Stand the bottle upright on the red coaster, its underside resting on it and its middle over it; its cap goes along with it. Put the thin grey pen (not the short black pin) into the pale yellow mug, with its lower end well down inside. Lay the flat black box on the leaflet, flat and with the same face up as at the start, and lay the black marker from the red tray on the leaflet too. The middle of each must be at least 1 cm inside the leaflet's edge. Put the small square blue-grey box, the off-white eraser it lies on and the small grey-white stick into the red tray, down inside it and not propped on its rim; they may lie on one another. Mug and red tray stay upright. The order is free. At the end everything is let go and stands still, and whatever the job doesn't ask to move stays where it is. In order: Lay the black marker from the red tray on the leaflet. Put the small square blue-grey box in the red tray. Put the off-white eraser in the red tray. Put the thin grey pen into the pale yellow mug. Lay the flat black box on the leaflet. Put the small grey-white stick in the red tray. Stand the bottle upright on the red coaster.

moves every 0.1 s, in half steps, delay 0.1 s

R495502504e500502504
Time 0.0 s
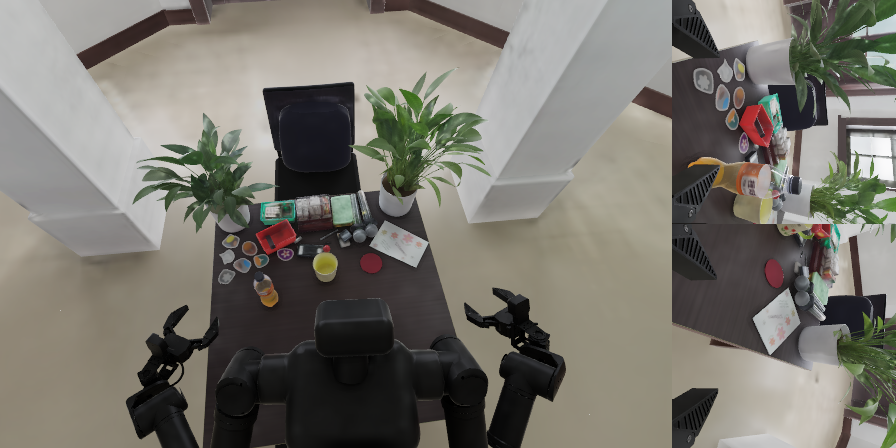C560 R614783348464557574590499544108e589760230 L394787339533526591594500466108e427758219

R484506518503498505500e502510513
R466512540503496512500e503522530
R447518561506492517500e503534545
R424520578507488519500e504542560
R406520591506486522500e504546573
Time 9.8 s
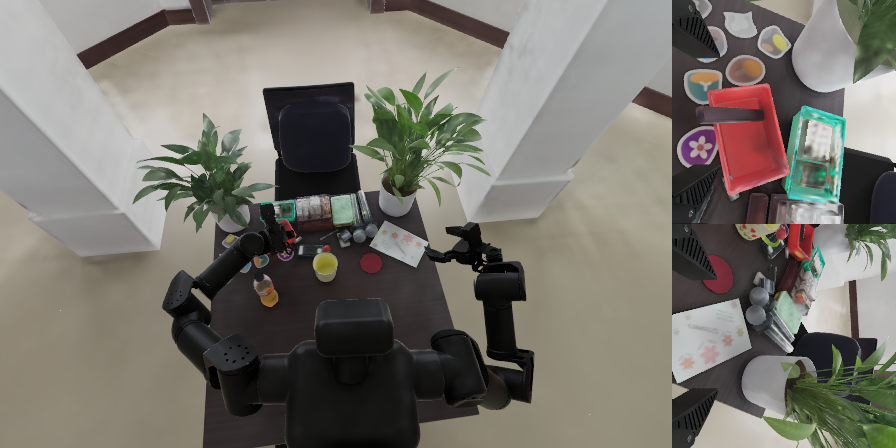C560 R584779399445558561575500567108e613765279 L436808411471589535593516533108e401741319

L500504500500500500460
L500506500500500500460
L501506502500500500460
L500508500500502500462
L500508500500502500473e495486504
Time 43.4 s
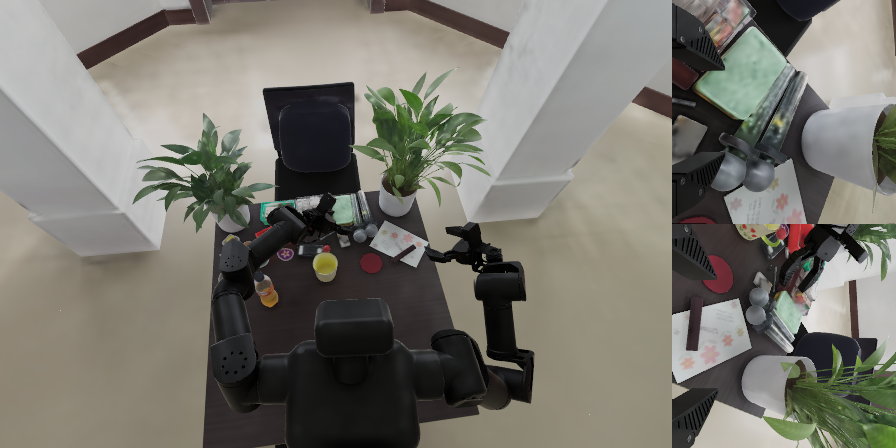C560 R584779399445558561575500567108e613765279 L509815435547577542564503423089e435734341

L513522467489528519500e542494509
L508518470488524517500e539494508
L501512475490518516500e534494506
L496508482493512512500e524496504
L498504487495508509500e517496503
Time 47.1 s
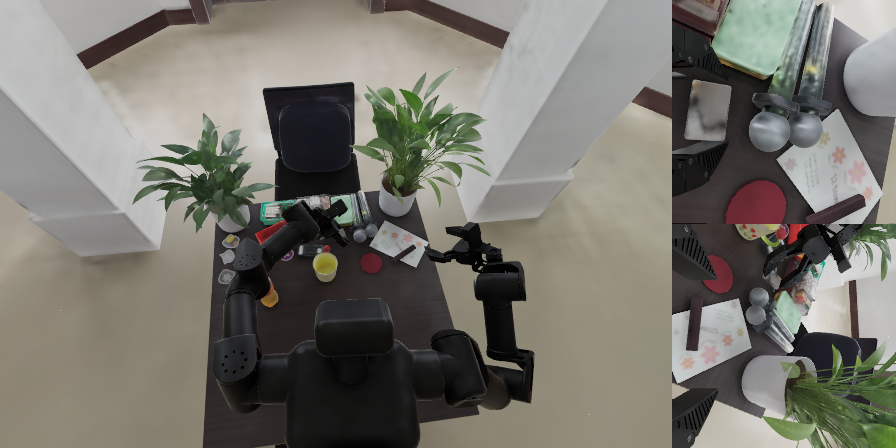C560 R584779399445558561575500567108e613765279 L508821425540588523544503410066e443735342

L503496501
hold
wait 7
L501498502e500498500
L503494507503498496490e496498500
L502490514506494495490e488498499
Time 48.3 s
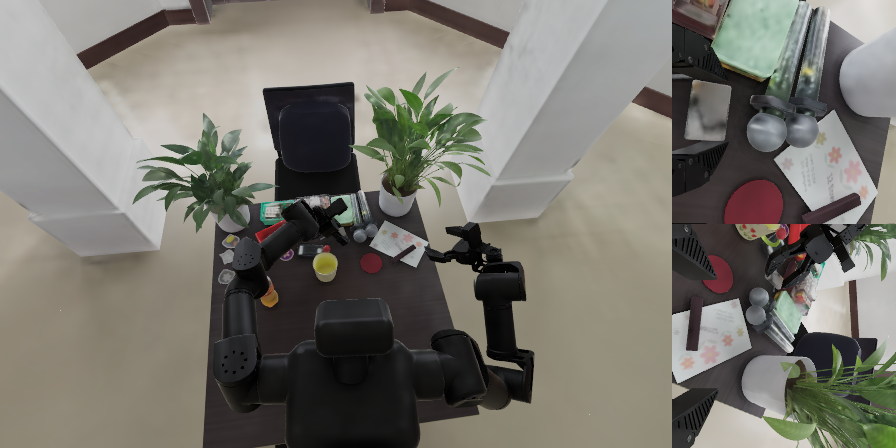C560 R584779399445558561575500567108e613765279 L509820426542588524545503411066e441735342

L497488521508490494490e479496499
L498482528511486490490e477494498
L494476534512482488490e471494498
L486474535512476488490e467494496
L479470539512472488490e464492495
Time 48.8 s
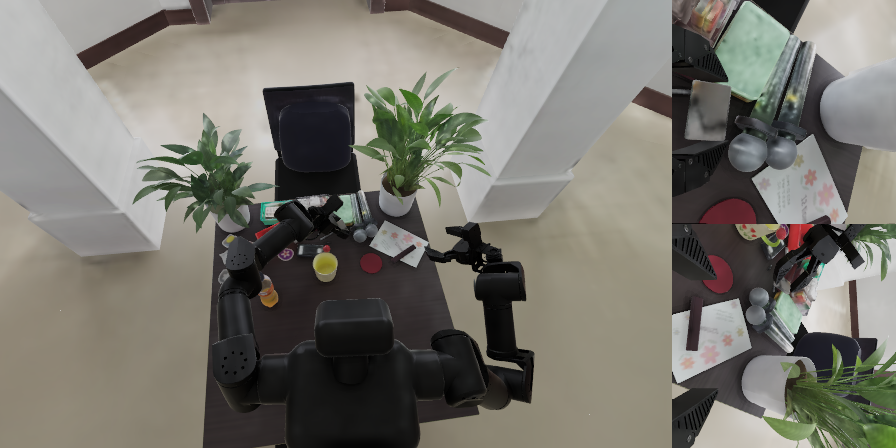C560 R584779399445558561575500567108e613765279 L507814434545580540559506420066e435733342

L472468540511470486490e462490494
L460468541511464486490e459490493
L443472538507458488490e456488492
L430478531504456489490e457488489
L417482526500452491490e456488487
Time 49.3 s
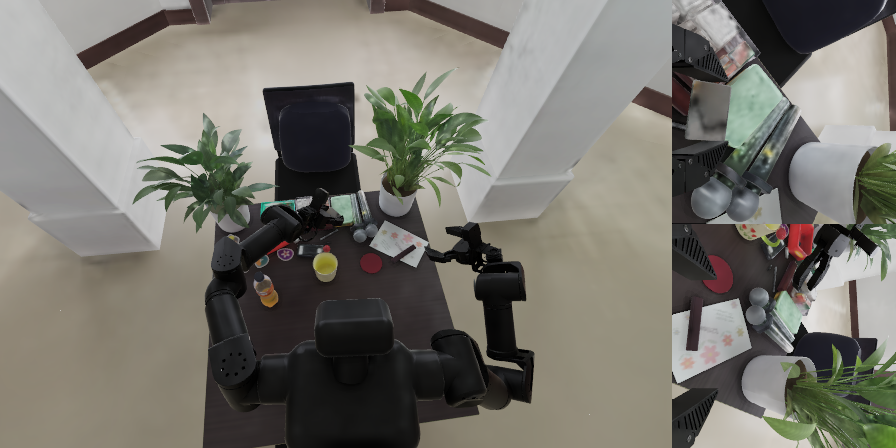C560 R584779399445558561575500567108e613765279 L495806445536571560585503447066e425731340

L406490516497450493490e458488487
L398498504493448494490e458488487
L392508491488448497490e459488484
L390516479485450501490e464490484
L390520468483450501490e464490484
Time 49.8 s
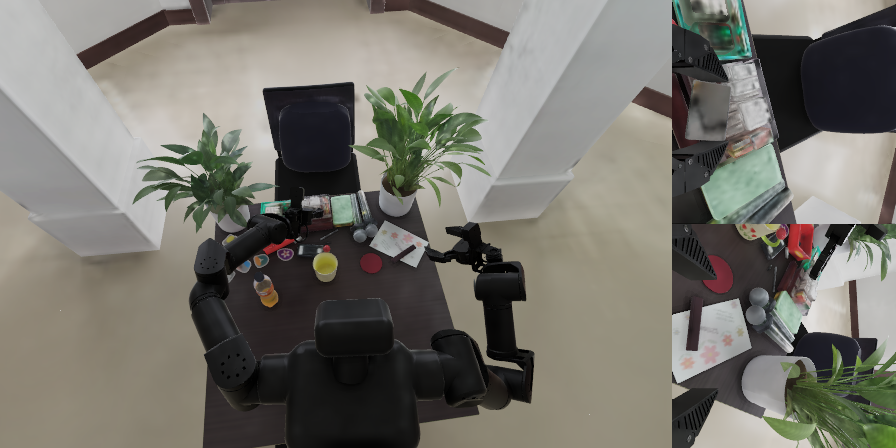C560 R584779399445558561575500567108e613765279 L468806445508576565600496493066e415728336

L397524456481454502490e465490483
L406524447479460503490e468490484
L418524444479464503490e473492484
L429522447481468502490e478494486
L446518452484476503490e481494489
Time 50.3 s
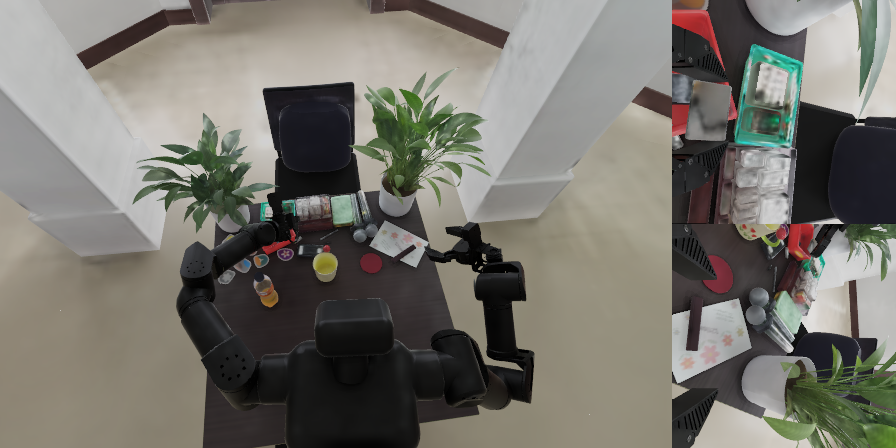C560 R584779399445558561575500567108e613765279 L446812434486585550596500528066e409726333

L461512463488484503490e488496493
L480508476494490501490e491498495
L492504488e496498497
L500502496
hold
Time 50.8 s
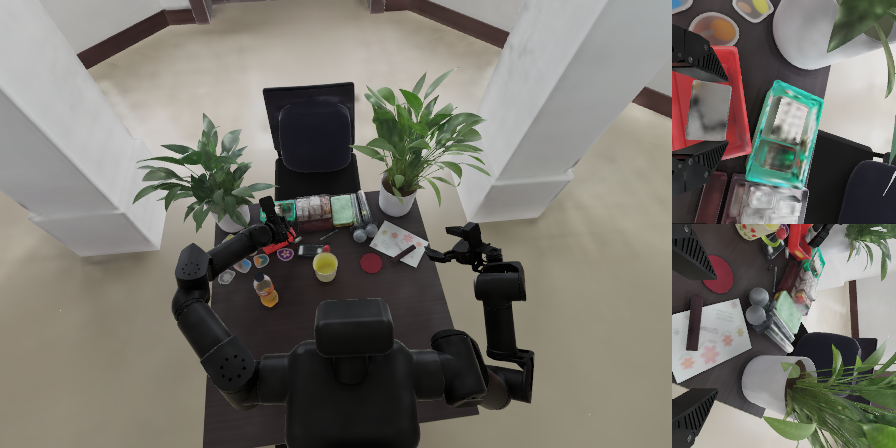C560 R584779399445558561575500567108e613765279 L439814428479588542592503539066e407726331

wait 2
L499522498e508508503
L500560500e519526507
L496574497e523534507
L494548492e512522503
L494514496
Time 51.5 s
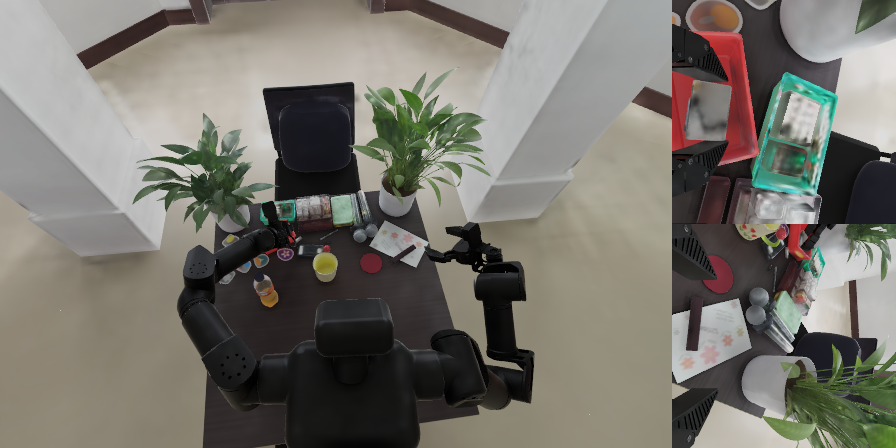C560 R584779399445558561575500567108e613765279 L440824427480588542592503538066e409729332

hold
hold
hold
L498502501500500500514
L500502500500500500509
L500502500500500500506
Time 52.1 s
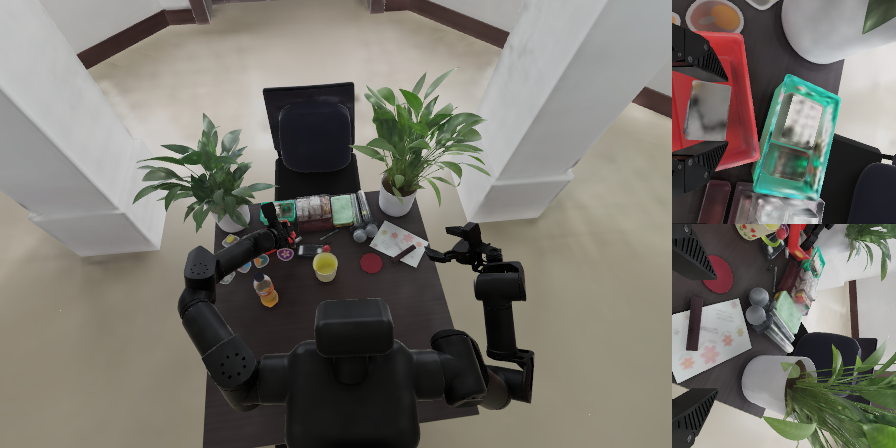C560 R584779399445558561575500567108e613765279 L439824427479588542592503539070e409729332

hold
hold
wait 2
L500486500
L500470500
L501464502500500500460
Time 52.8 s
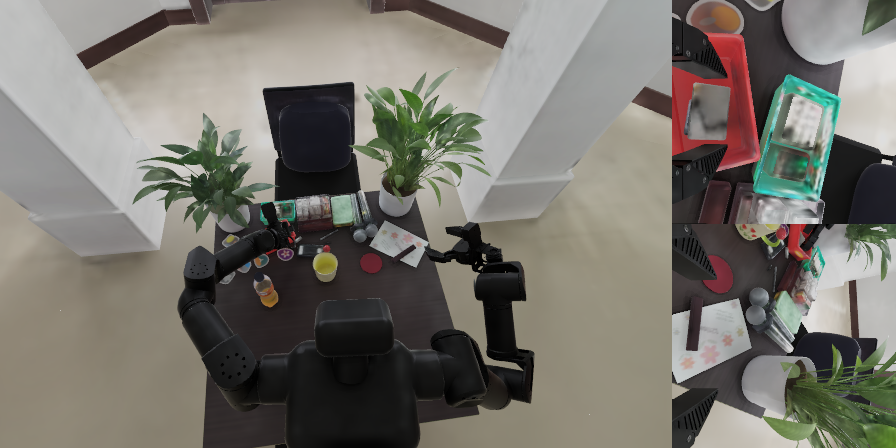C560 R584779399445558561575500567108e613765279 L439822427479588542592503539074e409729332

L503470501500502500460
L502484499500502500460
L500492500500500500474
L502498499500500500486
L502498499500500500494
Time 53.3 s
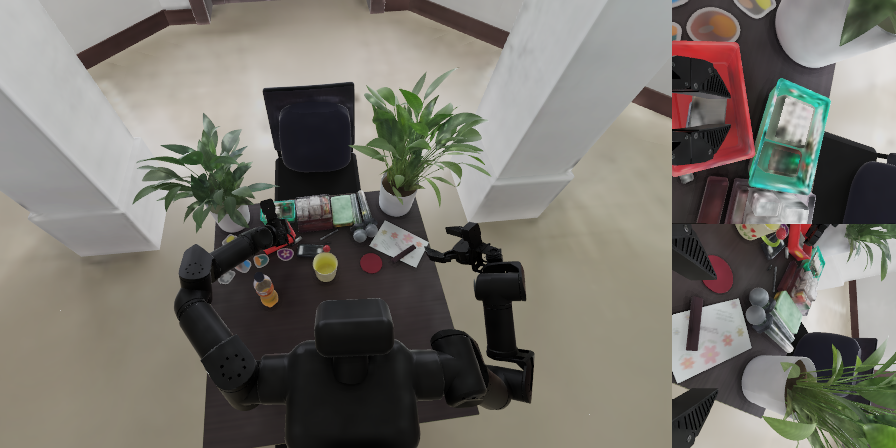C560 R584779399445558561575500567108e613765279 L439818427479588542592504538026e407727331

hold
hold
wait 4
L504496503502504499500e496500497
L514488511508514494500e487498491
L527476520517530490500e473498480
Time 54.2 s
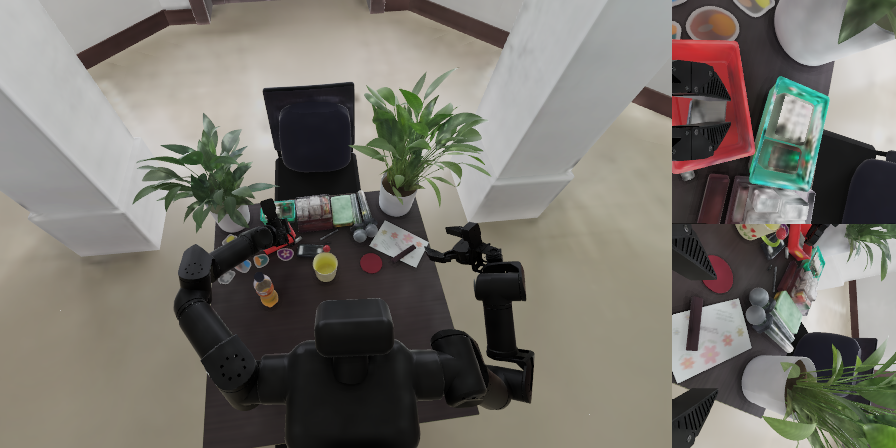C560 R584779399445558561575500567108e613765279 L441817429483587546594501534024e405726330

L536468516522542490500e461496470
L546462503524548489500e457496465
L553458486522552490500e454494460
L549460472518552491500e458494458
L541466465514546493500e464494462
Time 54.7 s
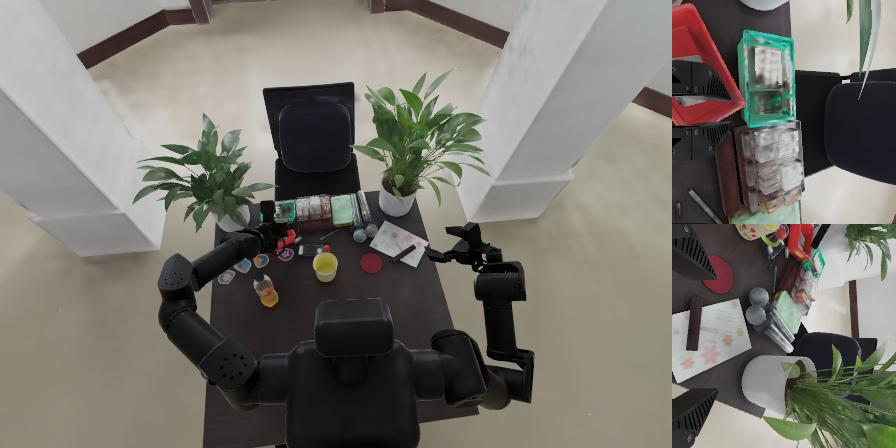C560 R584779399445558561575500567108e613765279 L452806429515576563599489489024e397725323

L529476464510536498500e472496469
L518486474504522500500e484498481
L510496489502508499500e494500492
hold
L499504498
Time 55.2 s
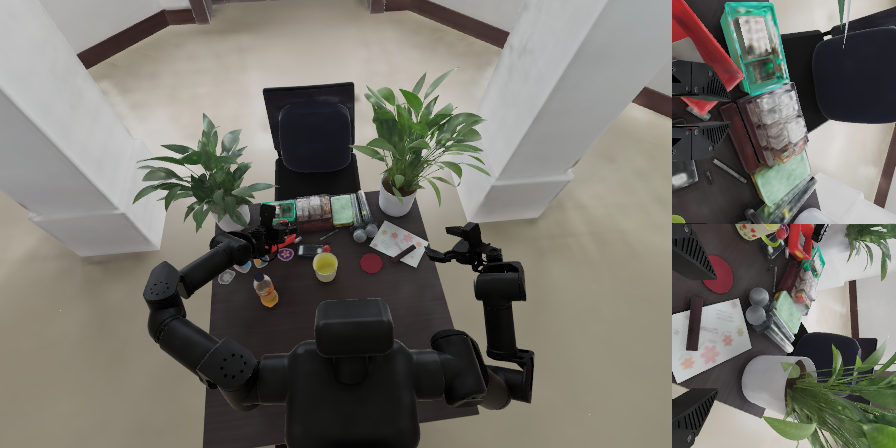C560 R584779399445558561575500567108e613765279 L456802425527572563595489472024e392724318

L498504496
L498504496
L499504498
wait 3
L504500505500504500500e504502505
L521502517504512500500e513506514
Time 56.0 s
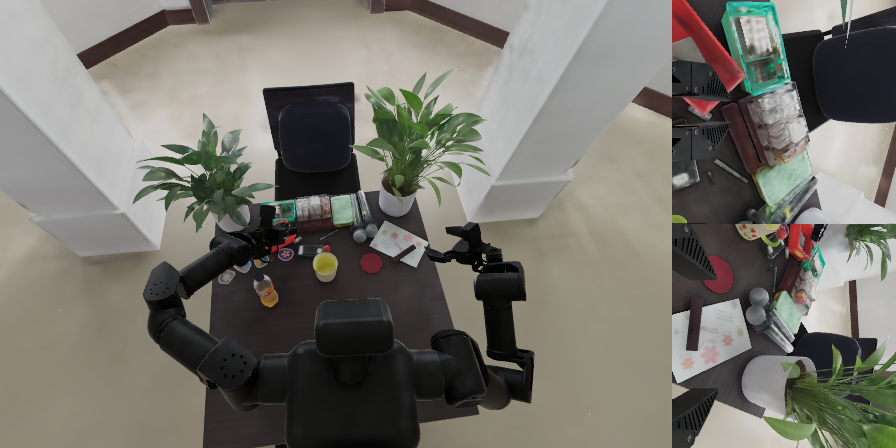C560 R584779399445558561575500567108e613765279 L457803424528573563595489471024e393725319

L540504532508520503500e526512527
L556512538509530505500e540520538
L566522537510536506500e551526542
L568534532509540509500e561530544
L571546519502542510500e567532544
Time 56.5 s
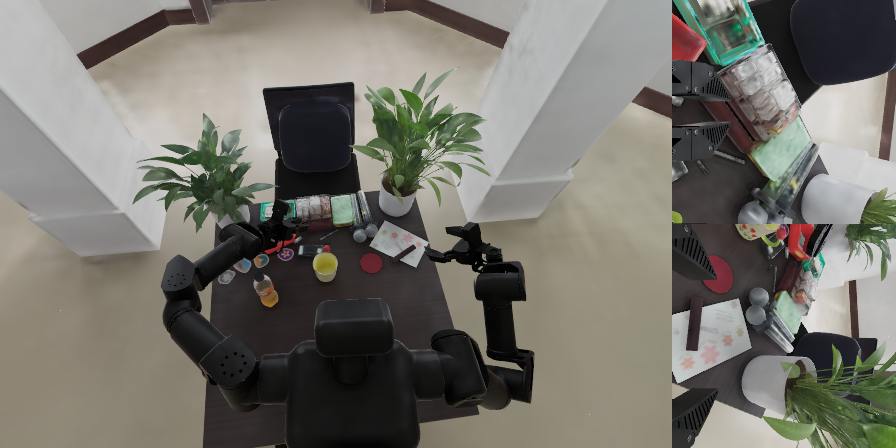C560 R584779399445558561575500567108e613765279 L472807432543570558582497443024e403730327

L565552507497540512500e572532541
L555558494493536514500e572530535
L544558486491532513500e566528528
L531552481490526511500e559524521
L519540484491518509500e544518514
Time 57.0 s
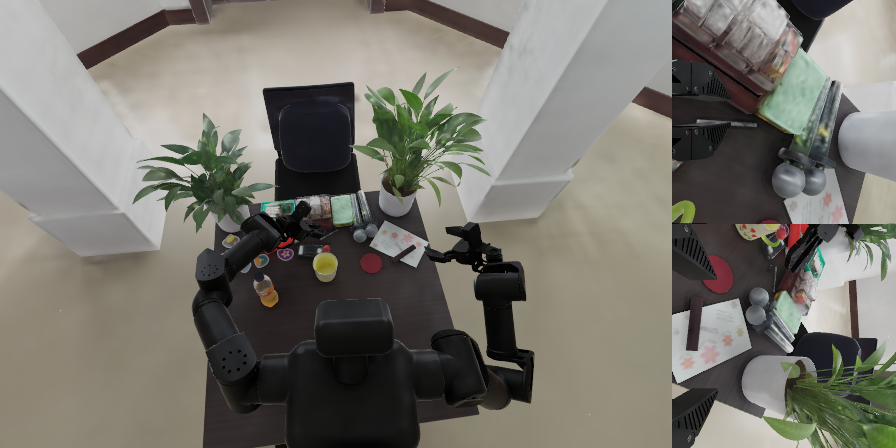C560 R584779399445558561575500567108e613765279 L486822429550578537558501419024e418736335

L508524489494510505500e528510509
L504510498e512504503
hold
hold
hold
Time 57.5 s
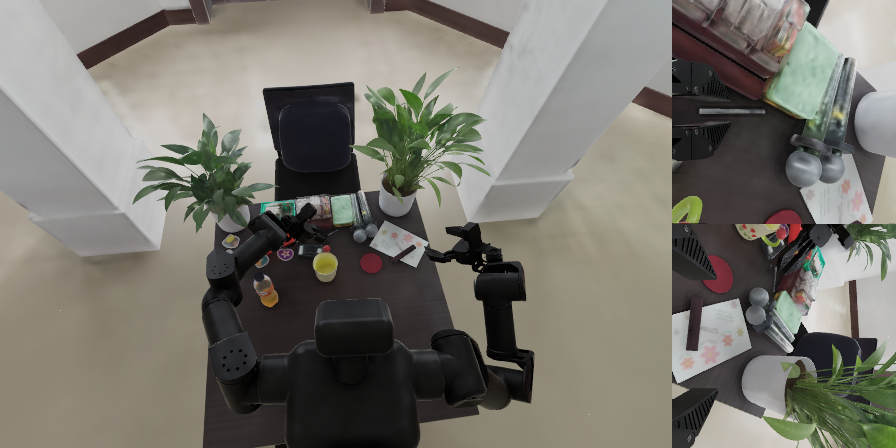C560 R584779399445558561575500567108e613765279 L487825427550580533555500416024e424739336

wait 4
L500514500
L500530500
L499528498
L496520497
L498510501
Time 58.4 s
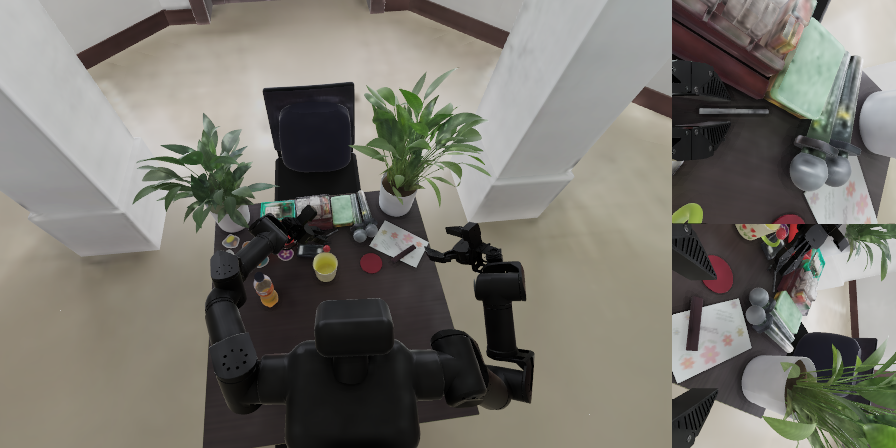C560 R584779399445558561575500567108e613765279 L488829428550580533555500416024e426740336

L499510498
L499506498500500500476
L499504498500500500476
L497504499500500500483
L497504499
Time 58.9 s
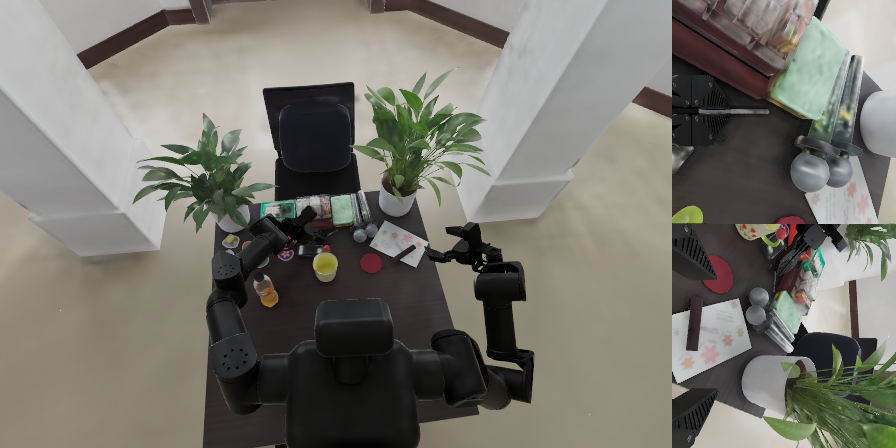C560 R584779399445558561575500567108e613765279 L488830428551579533555500416004e426741336

L497504499
L497504499
L497480499
L497456499
L501458502
L509474505
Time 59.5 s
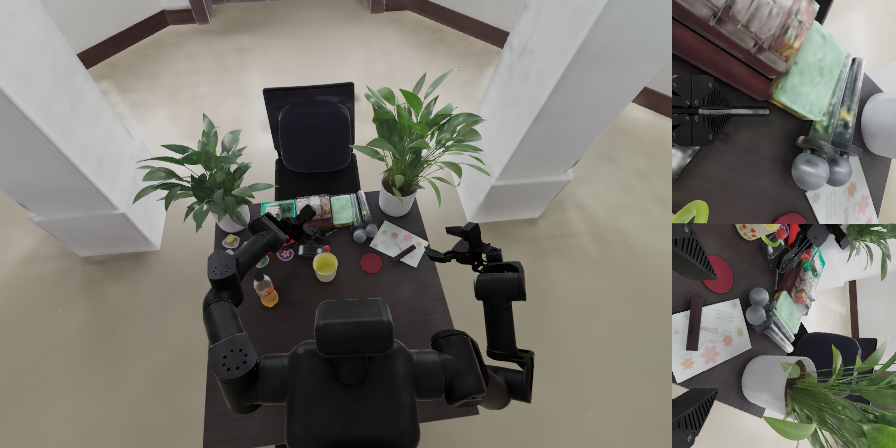C560 R584779399445558561575500567108e613765279 L486826427550580533555500417004e424739336

L507492501
L504494503
L504494503
L503494501
L503496501
L503496501
hold
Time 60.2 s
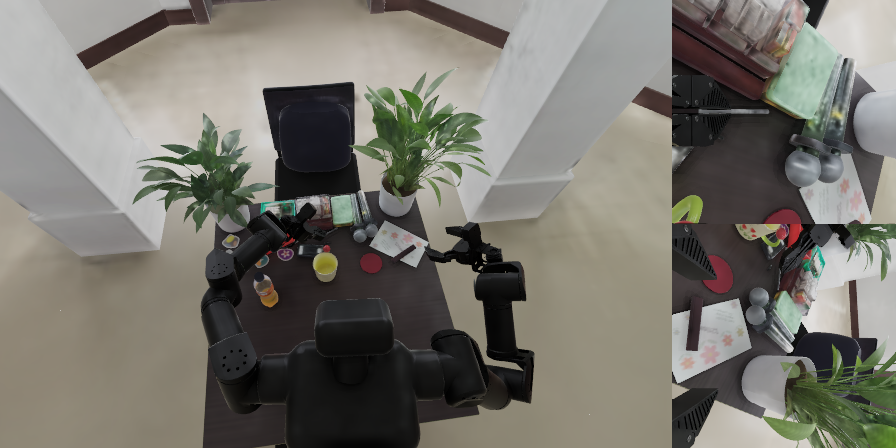C560 R584779399445558561575500567108e613765279 L487825427550580533555500416004e423738336

hold
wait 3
L508492498501504502497e502494504
L532470494506520508497e504482509
L566442480516542515497e506464517
L594418464523560520497e509446524
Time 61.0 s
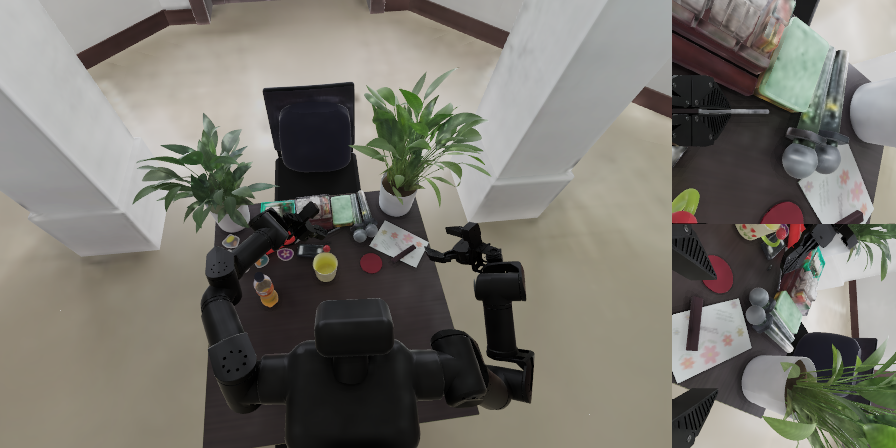C560 R584779399445558561575500567108e613765279 L493819426551581530542507410004e424733338

L597410443525574530497e510428526
L587408426530582541497e513414527
L564416415535586550497e511404524
L531428406534588559497e512396516
L497440409533584564497e513392509
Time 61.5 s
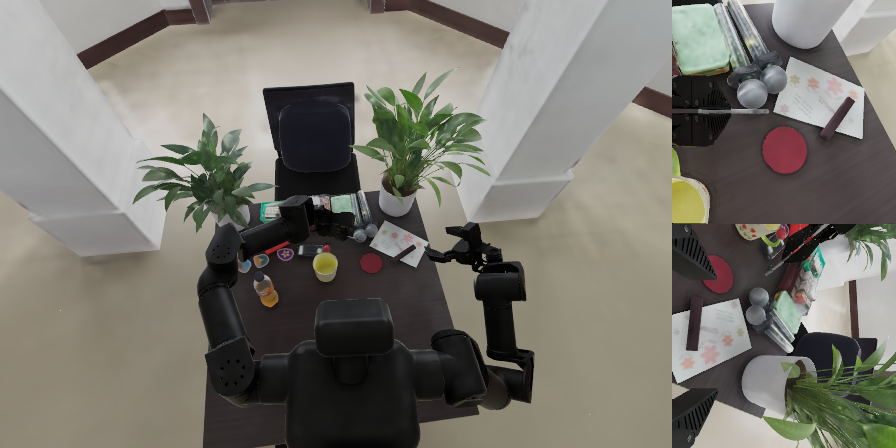C560 R584779399445558561575500567108e613765279 L510798408534592521465533412004e426713343

L464448420534576568497e511392499
L440452433534568568497e509396491
L428454446531560565497e508404485
L424456461527548558497e508414483
L429462472523538549497e507430481
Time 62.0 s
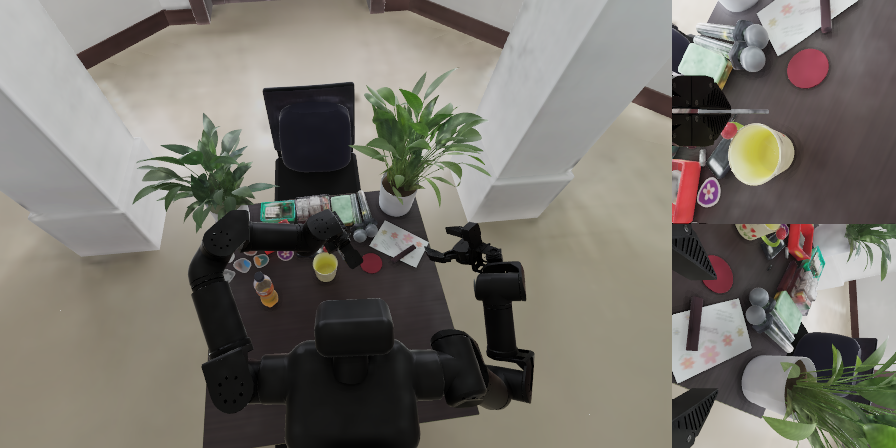C560 R584779399445558561575500567108e613765279 L497785393496592539411514457004e429690342

L444470480518526538497e504448485
L465482488510516522497e504468489
L485492496504506509497e500486496
L494498501
hold
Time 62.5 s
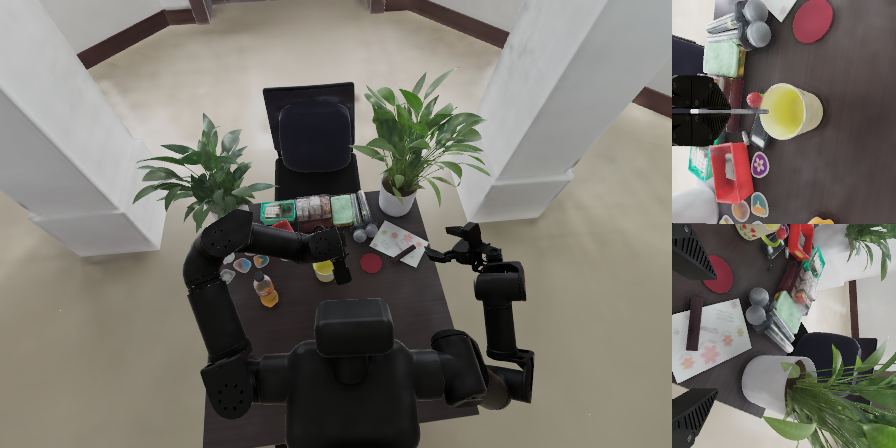C560 R584779399445558561575500567108e613765279 L489780390485587548405500469004e430682340

hold
hold
L501542502e511518510
L502626504497498499497e541560530
L496692497498498501497e562594542
L489666492e554586530
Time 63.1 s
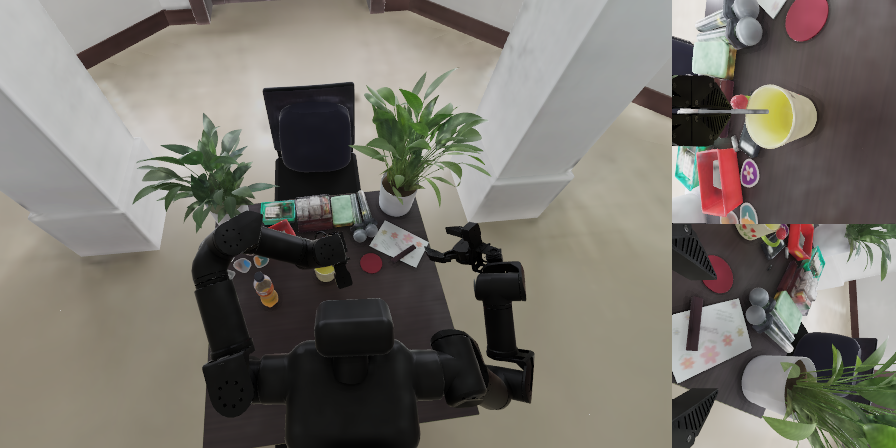C560 R584779399445558561575500567108e613765279 L490800391486586549405502469004e434688343

L490582489e526544512
L495518503
L498500505
hold
hold
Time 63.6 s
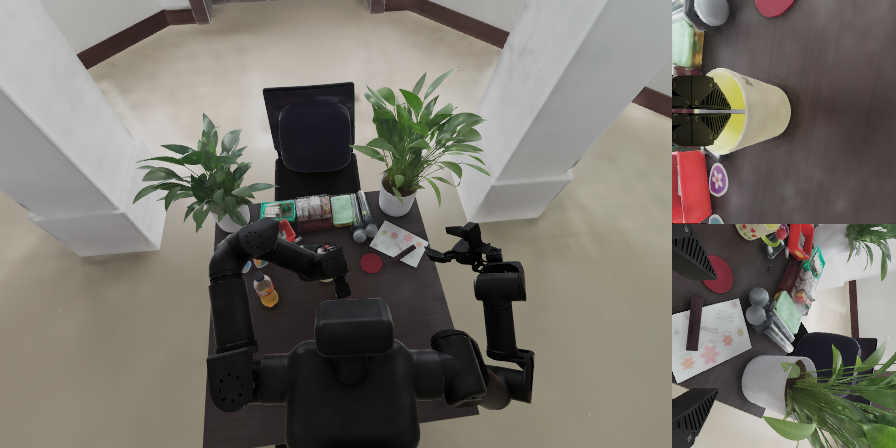C560 R584779399445558561575500567108e613765279 L489811390485587548405500469004e440697346

L501500502500502500514
L500500500500502500514
L498500501500500500512
L500500500500500500506
hold
